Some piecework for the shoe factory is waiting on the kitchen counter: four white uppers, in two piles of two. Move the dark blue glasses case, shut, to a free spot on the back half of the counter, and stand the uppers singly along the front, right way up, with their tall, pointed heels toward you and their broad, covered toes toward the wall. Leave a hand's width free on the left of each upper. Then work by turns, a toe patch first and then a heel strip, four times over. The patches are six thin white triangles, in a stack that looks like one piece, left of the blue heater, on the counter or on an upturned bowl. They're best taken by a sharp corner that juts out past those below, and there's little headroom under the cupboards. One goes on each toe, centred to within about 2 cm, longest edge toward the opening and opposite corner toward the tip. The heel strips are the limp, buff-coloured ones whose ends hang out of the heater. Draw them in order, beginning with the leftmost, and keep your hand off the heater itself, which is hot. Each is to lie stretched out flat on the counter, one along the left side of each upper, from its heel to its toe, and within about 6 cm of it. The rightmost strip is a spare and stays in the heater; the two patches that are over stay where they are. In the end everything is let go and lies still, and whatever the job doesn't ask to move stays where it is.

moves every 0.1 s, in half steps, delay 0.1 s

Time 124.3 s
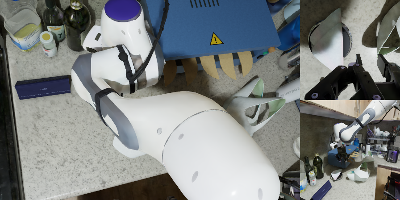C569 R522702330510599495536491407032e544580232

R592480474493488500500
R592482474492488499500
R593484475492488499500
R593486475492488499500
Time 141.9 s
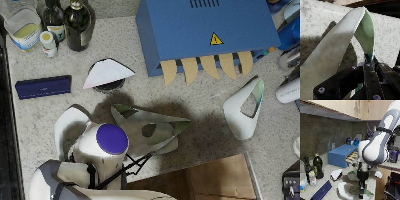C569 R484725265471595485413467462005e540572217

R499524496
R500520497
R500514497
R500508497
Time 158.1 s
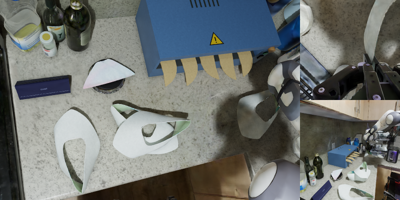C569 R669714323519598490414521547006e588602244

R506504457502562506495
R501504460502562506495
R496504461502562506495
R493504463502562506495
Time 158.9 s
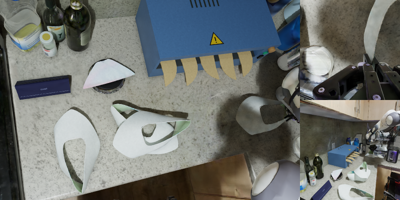C569 R674714311511598483452520586006e589601243

R482504468502562506495
R478506469500562507495
R473506470500562507495
R472506471500562507495
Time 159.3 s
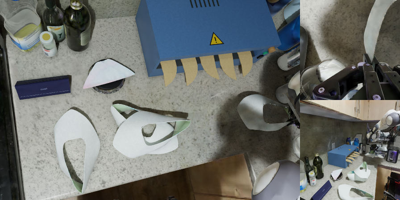C569 R674714306506598482478519596006e589601243

R470506472502560506495
R467506474502560506495
R463504475502562506495
R459502478502562506495
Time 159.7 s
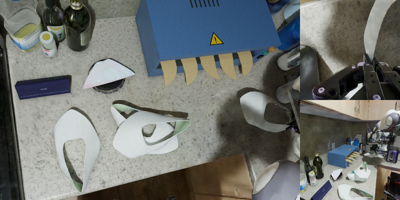C569 R673714302502598481505519598006e588601243

R458498479502562506495
R454496481503562508495
R452494485503562508495
R450494489503562508495
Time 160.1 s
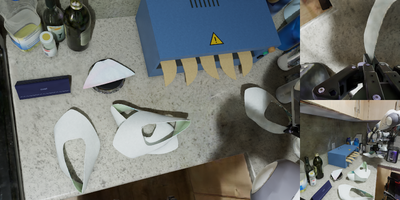C569 R671715300497598482532518593006e588600243

R450492492503562508495
R448494496501562509495
R447494498503562510495
R448498503504562509495
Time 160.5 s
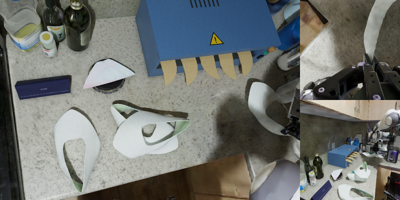C569 R668715300493598484557517581006e587600243

R450500506503562508495
R451514511503560508495
R449526515503560508495
R457540516503544508495
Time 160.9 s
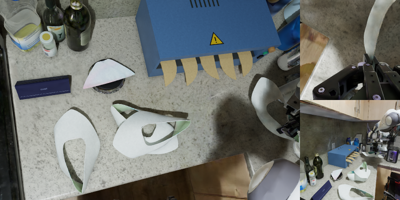C569 R664717301488599488576517562006e586600243

R469546515502530506495
R479550515503518505495
R483546514503512505495
R484540516503510505495
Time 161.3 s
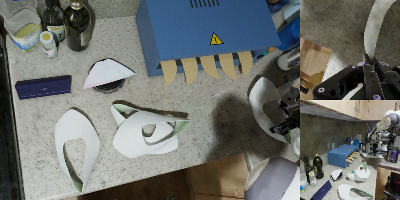C569 R661722302486598489582518555006e586601245

R484530516503510505495
R486524518505508504495
R487524519505508504495
R487524519505508504495
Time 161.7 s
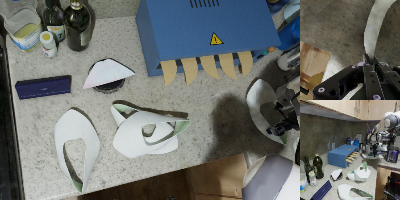C569 R661725302486598488582518554006e586603246

R486528518503508505495
R487524517503508505495
R487518517505508504495
R488514518505508504495
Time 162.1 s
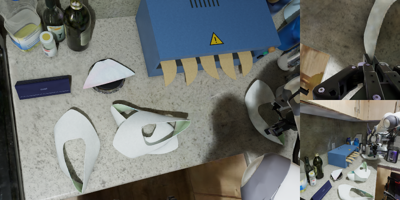C569 R661728302487598488582518554006e586604246

R488510518506508505495
R487508517505508507495
R487508517505508507495
R490508514503506505495
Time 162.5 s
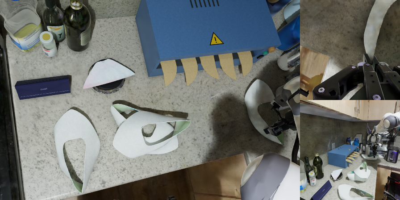C569 R660728303486598490583518553006e586604247

R494506509502504503495
R498502504
hold
hold
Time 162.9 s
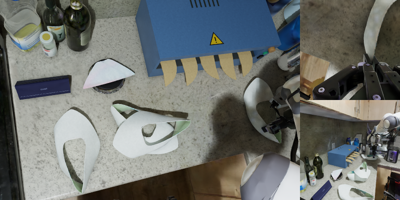C569 R659729304484598491584518552006e587605247

hold
hold
hold
hold
R499500498500500500527
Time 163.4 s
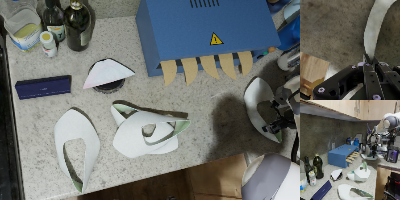C569 R660729304484598491584518552006e587605246

R499500498500500500527
R499500498500500500524
R499500498500500500515
R499500498500500500505
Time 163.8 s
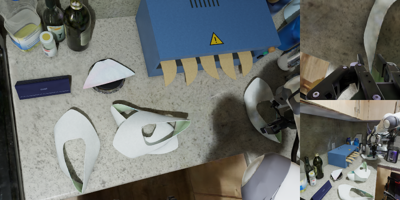C569 R660729304484598491584518552032e587605246

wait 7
R503472500
R508442504
R502416503500494500500
R494396502500490500500
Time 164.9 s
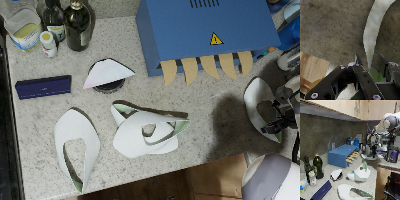C569 R660726305484598492584518552032e586603246

R467402494502476499500
R441418486503464498500
R416438476504454495500
R402450467504450495500
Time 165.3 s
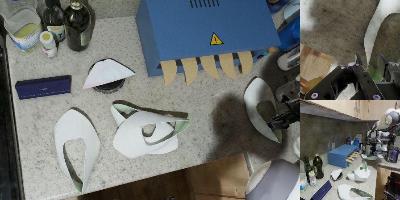C569 R655714307484598493577517562032e582596242

R401456465505448494500
R400458463507448493500
R401462465507446493500
R401464465510446493500
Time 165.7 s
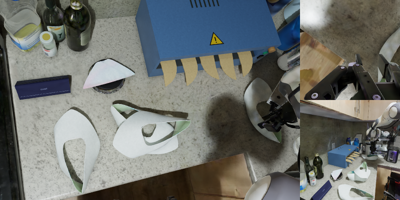C569 R641709305487599492560514579032e575587236

R400468466510446493500
R400472466510446493500
R400476466509444491500
R401478468509444491500
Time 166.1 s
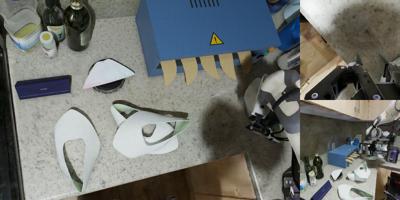C569 R626706303490599493539511591032e569579228

R402482469509444491500
R403484471509444491500
R406488472509444491500
R407490473509442491500
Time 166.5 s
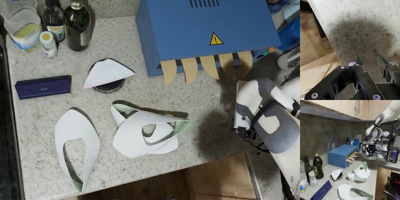C569 R611706300493600493514508599032e564574220

R406492476509442491500
R406492476509444491500
R408492478509444491500
R408494478509444491500
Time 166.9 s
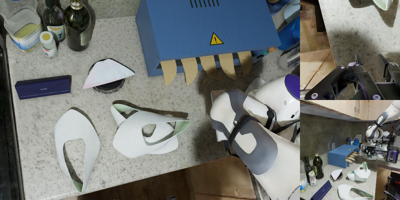C569 R596706298497600494489506599032e561570214

R410496478507444493500
R410498478506444491500
R440496484507458493500
R446496487507460493500
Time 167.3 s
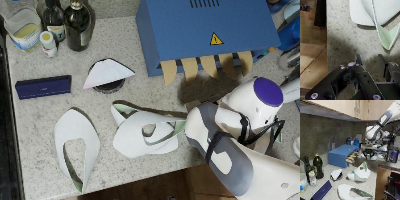C569 R582707296500600494465505594032e558569210

R453496489507462493500
R453496489505464494500
R465496493505472494500
R469494495505474494500
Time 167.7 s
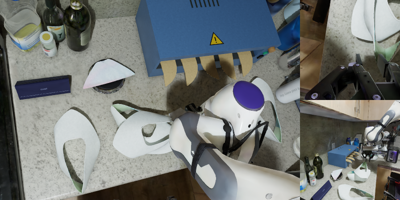C569 R575708294502600495453505588032e557568208

R475494496505476494500
R478494496505478494500
R479494498507478495500
R482494498507480495500
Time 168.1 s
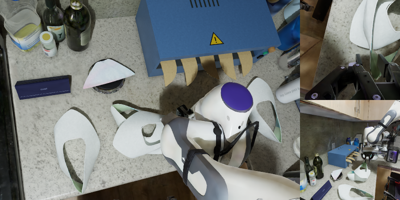C569 R571709294503600495446505584032e556568207

R483494497505482497500
R483494497505482497500
R484492499505482497500
R488492501507484495500
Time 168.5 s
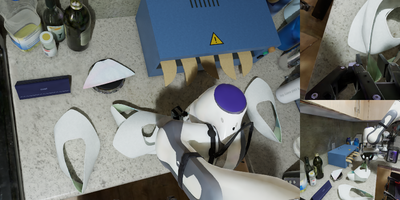C569 R568709293503600496441505581032e556567207

R494492502507488495500
R498490501507490495500
R501490502505492497500
R501490502505492497500
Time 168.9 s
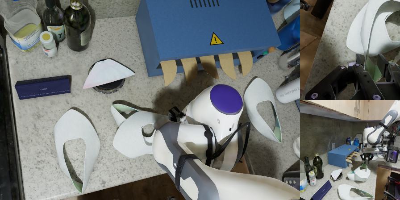C569 R567710293504600496440505580032e555567206

R501490502505492497500
R500492500505494497500
R500494500
hold
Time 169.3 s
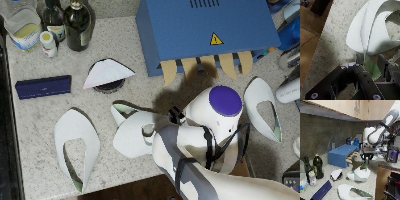C569 R567708293505600498437505578032e555567205

hold
hold
hold
hold
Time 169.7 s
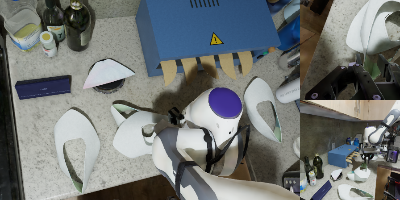C569 R567708293505600499437504577032e555567205

R504528499
R507554500
R507570500
R508578501
R508560504
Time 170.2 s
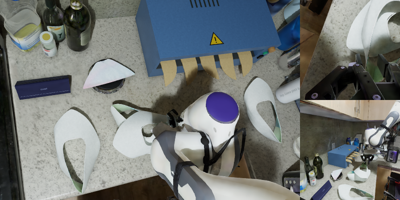C569 R567714292506600500437504577032e555568208

R506540505
R506522508497502500468
R507510510499502498468
R505506511500502500472
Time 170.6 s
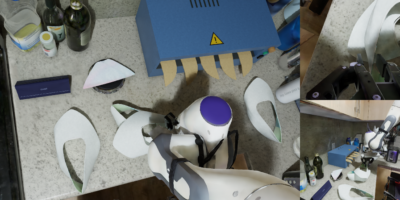C569 R567718292506600499436505577018e555569213

R505506511500502500482
R506506508499502498492
R505506507497502500495
R503506505498502501495
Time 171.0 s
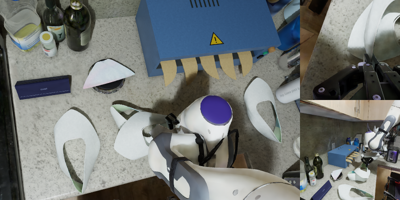C569 R568719293506600499437505577005e555570213

R502504503498502501495
R500502500
hold
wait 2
R499480498
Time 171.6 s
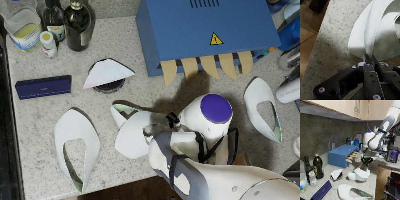C569 R568719293506600499437505578005e555570214

R499460498
R496438498
R495422496
R493412490
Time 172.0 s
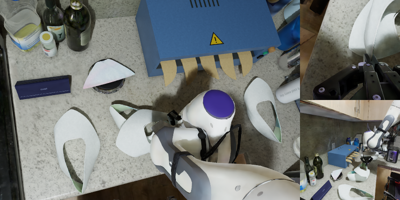C569 R569715295506600497438506578005e555569212

R493408487
R491428484
R493450483
R493470483
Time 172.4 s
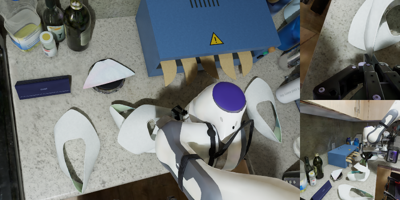C569 R569706295505600498438505579005e556567205

R494484482
R494488482
R494488482
R496488484
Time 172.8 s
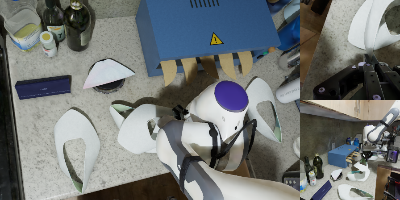C569 R568705295505600498438505578005e556567203

R498490487
R500492490
R504496495
hold
